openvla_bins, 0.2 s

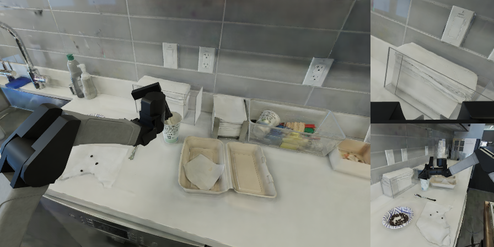R -90 -57 773, -6 -53 85, 95 -28 -11, 25. Camera 564, 2 -79 -62

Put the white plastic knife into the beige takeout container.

128 128 128 128 128 128 90
